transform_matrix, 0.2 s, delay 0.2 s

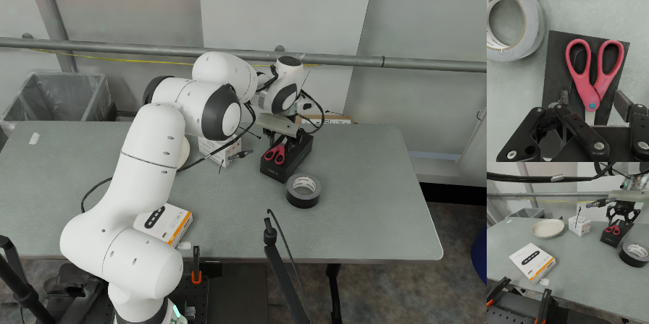R 605 -374 90, -2 1 -100, 45 89 0, 61. Camera -421 -234 1116, 68 -1 -73, -1 -100 0
matrix: -0.895 0.446 -0.023 0.605 0.446 0.895 0.010 -0.374 0.025 -0.001 -1.000 0.090; gripper: 0.061

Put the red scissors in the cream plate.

matrix: -0.895 0.447 -0.002 0.608 0.447 0.895 -0.002 -0.373 0.001 -0.003 -1.000 0.089
